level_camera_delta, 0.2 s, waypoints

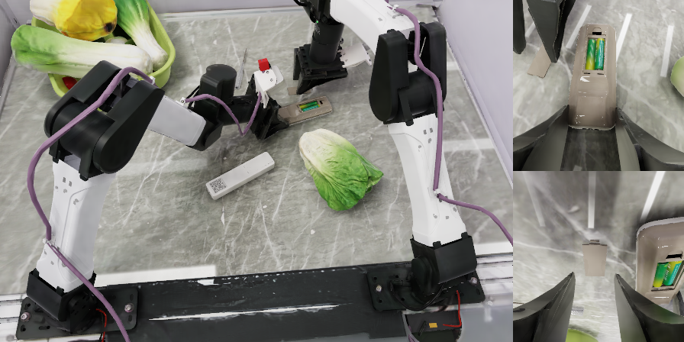R 111 688 621, -1 100 1, 15 1 -99, 44. L 57 692 532, 88 29 37, 39 0 -92, 49. Camera 715, 0 87 49, 100 0 0

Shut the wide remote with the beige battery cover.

R502500503501502500501 L500500500500500500485
